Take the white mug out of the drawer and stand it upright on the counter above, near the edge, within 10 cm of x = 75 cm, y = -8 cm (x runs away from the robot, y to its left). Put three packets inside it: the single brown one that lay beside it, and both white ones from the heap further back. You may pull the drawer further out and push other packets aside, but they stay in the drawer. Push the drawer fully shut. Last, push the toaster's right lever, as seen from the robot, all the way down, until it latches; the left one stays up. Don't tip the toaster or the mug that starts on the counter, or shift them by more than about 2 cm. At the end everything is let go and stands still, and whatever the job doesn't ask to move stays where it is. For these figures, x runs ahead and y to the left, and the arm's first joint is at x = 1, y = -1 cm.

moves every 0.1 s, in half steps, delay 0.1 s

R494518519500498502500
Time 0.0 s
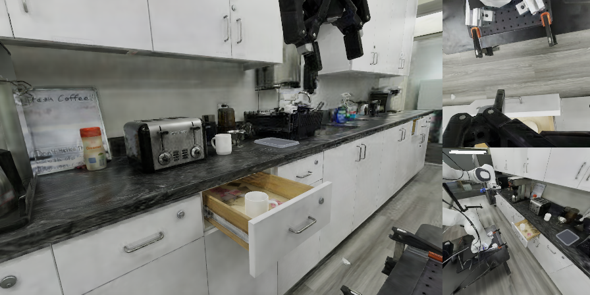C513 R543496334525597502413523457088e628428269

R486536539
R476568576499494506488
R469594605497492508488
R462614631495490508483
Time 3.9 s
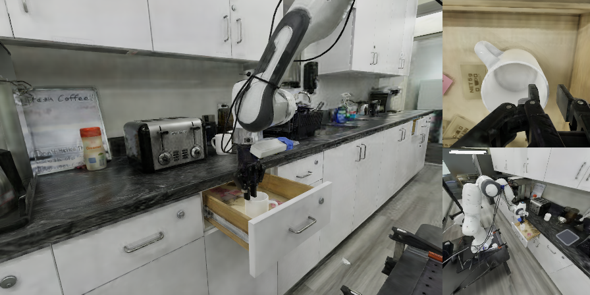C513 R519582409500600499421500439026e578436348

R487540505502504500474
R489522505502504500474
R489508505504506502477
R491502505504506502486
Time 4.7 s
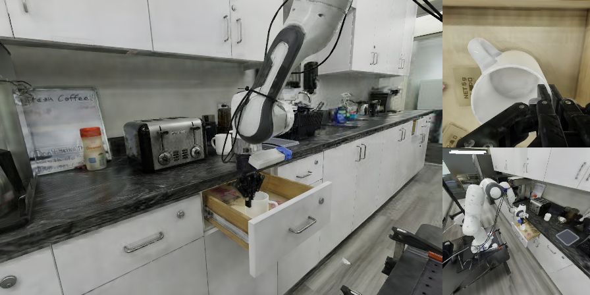C513 R518588410500600499420500440006e576439352

R498396498
R500350500
R504316500
R506300501
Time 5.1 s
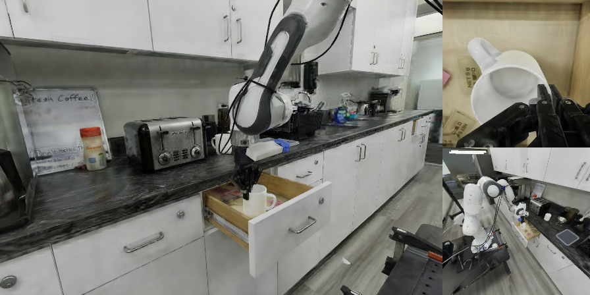C513 R517579411500600501420501440006e577435348

R508300515
R507308529
R495342568494498503494
R481374601494496503494
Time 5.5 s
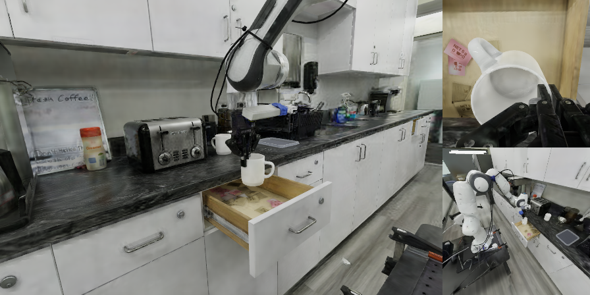C513 R517552416501600503419503442006e584427338

R464424635494496503494
R449462658492496503494
R437496674490496503494
R430516684490496501494
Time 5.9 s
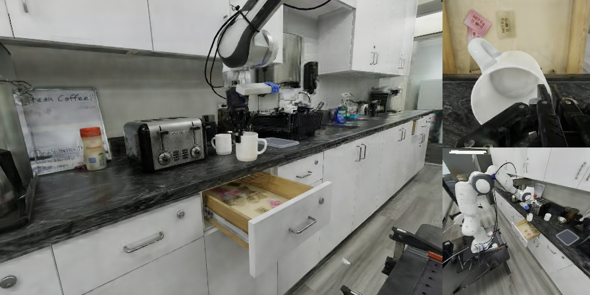C513 R513539434500600504419503442006e583431343

R436524668492494501494
R440524653494494501494
R452520616496494502494
R465520581498494500494
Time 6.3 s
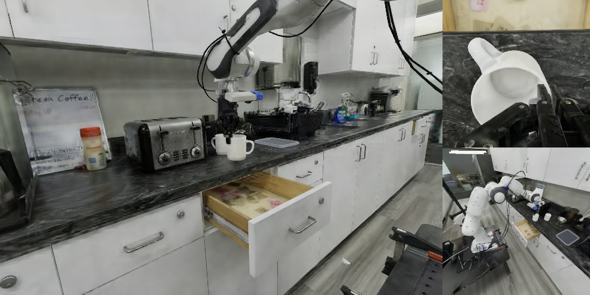C513 R506545455500600501418501442006e575447360

R477522548498494500494
R485522529498494500494
R492508515498494500494
R497506510
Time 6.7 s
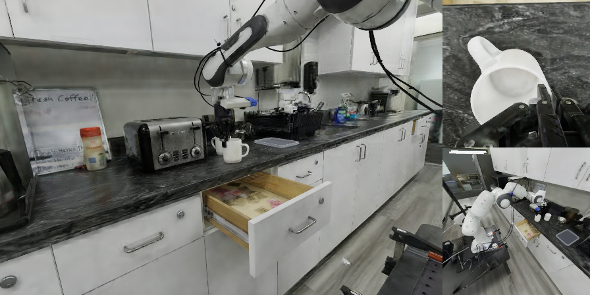C513 R503549462500600501418501442006e571457366

R499506508498494500494
R499506506496494500494
R499506506496494500494
R499506506496494500494
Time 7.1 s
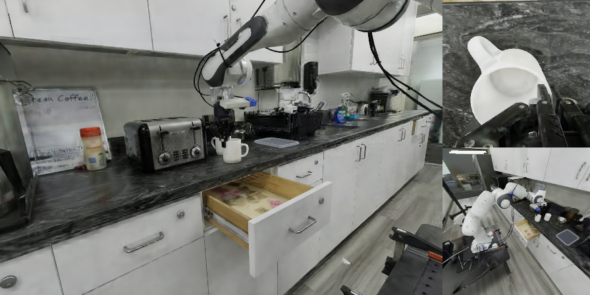C513 R502549463500600501419501442006e571458366

R500506504
R502506502
R502506502
R502506502
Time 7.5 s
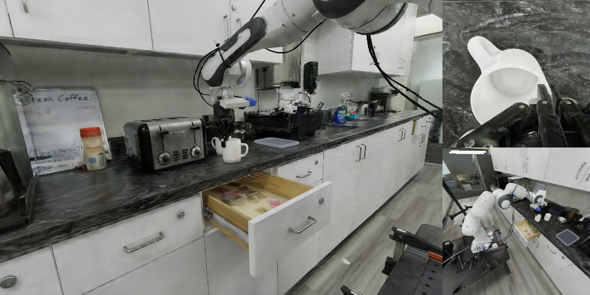C513 R502549463500600501419501441006e571459367

R502506500
R502506500
R502506498
R502506498
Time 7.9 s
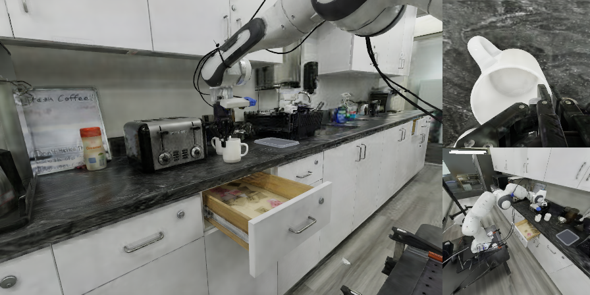C513 R502549464500600500420501440006e570460367

R500506498
R500506498500502502520
R500506498500502502520
R500506498500502502518
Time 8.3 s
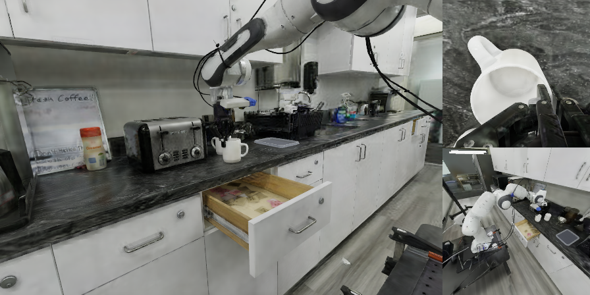C513 R502550464501600500420501440012e570460367

R498496500500502502509
R496454500
R496420500
R512406477
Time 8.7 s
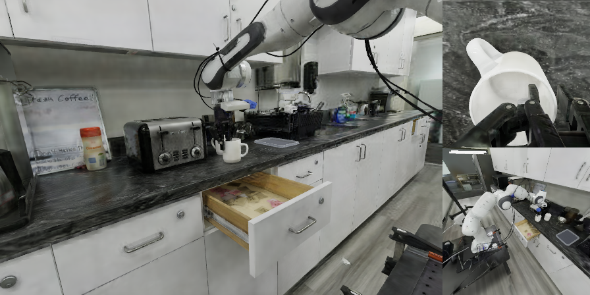C513 R502551464501600500420501440026e570460367

R530402449
R563430402
R593458361
R618498333
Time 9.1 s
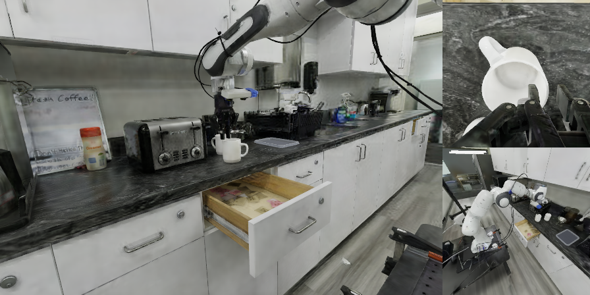C513 R505540462500600502420501440026e573453363

R634528313
R634572315490500495500
R631606323485500492500
R613636345483500490500
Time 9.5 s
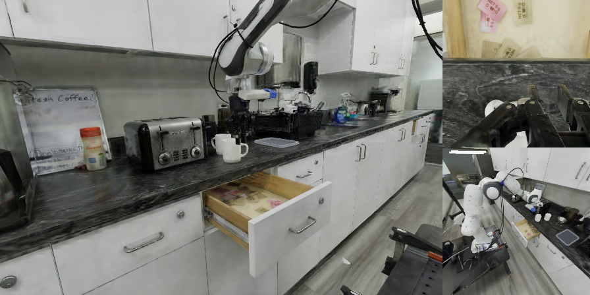C513 R520546443502600499419501441026e581437352

R598650370483500490500
R586658388485500490500
R581658402485498490500
R573642415487498491500
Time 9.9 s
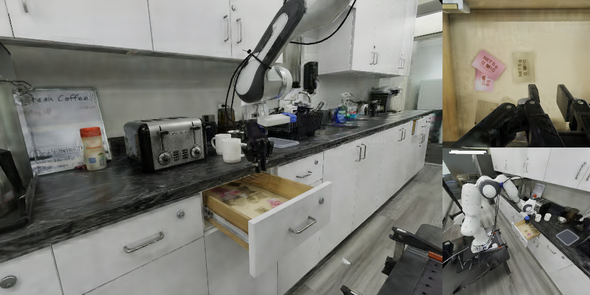C513 R533568426507599489419500441026e583435351

R568624425489498491500
R564586428495498493500
R562554426
R558522426
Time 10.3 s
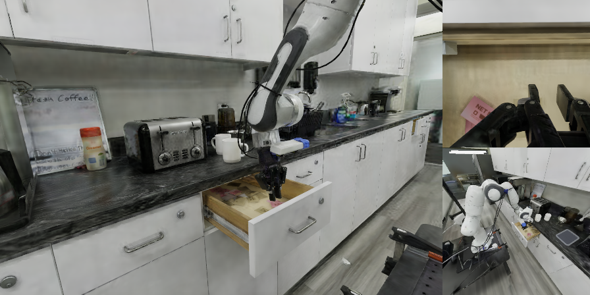C513 R542588415511598483419499442026e582440356

R556504425
R565488414
R575480403
R584476390
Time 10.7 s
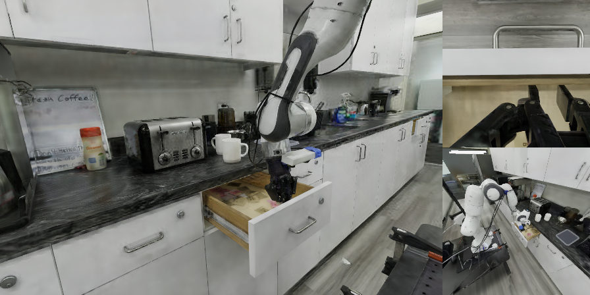C513 R548593407511598483419498442026e583438355

R598476372
R607476358499496494500
R612476353497496494500
R612476353496498496500
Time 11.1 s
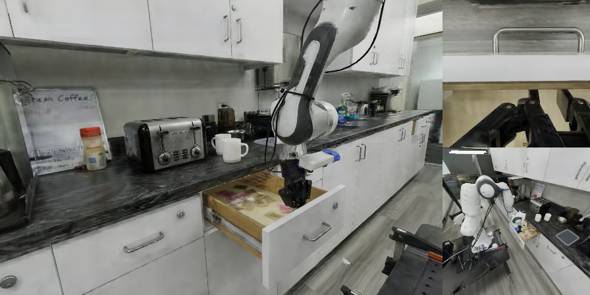C513 R557593396510598484419499441026e586433349

R610476355
R598478372
R584478388
R563480416
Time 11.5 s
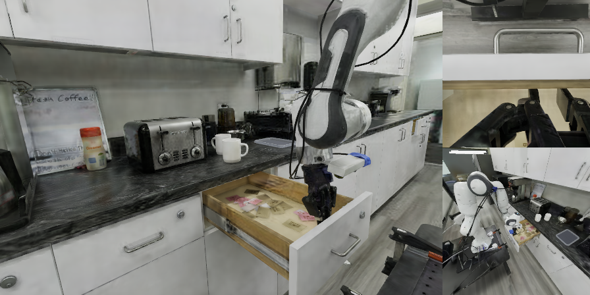C513 R568592381511598483419499442026e590428343

R544480442
R516482486506494501510
R492484521512492505510
R463488568519490512525
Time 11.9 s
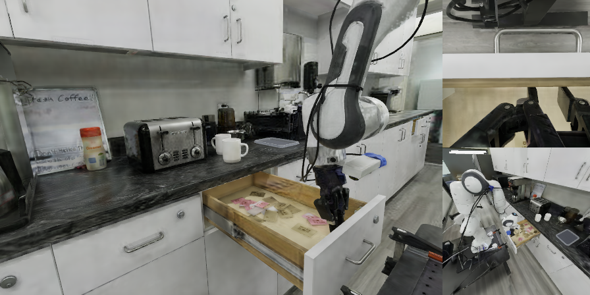C513 R571591376510598484419499441032e592426340

R441490602524488517517
R434514610523488514524
R437540600517490512515
R453562567507492507506
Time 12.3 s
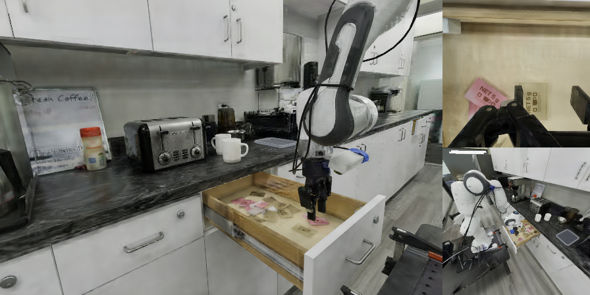C513 R563589391503600496422500438058e591427342

R465574545502496502500
R480558520
R487538507
R492516497
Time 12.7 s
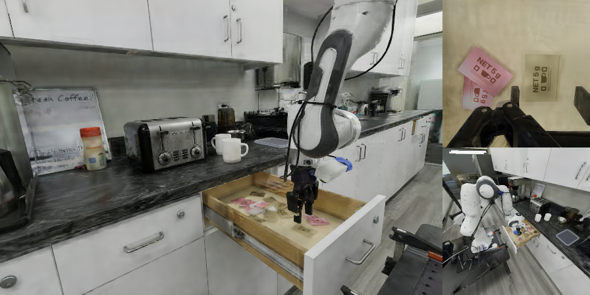C513 R558597399501600498423499437061e587434352

R497502494
R499496492
R501496490
R501496488
